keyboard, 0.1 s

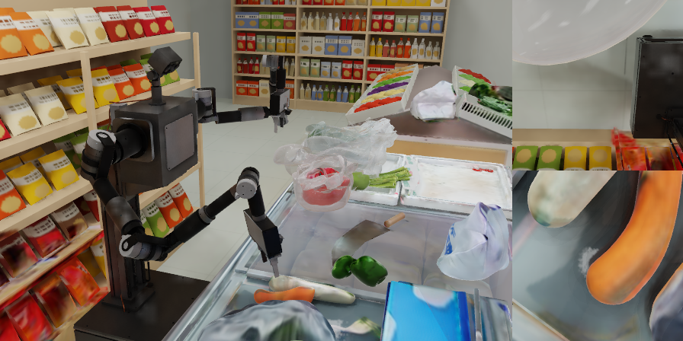R 41 760 1274, 20 98 7, 36 -1 -93, 82. L 103 585 2173, -2 100 2, -35 2 -94, 82. Base. Camera 877, 0 34 94, 100 0 0

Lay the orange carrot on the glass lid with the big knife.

B 5 0 -0.1
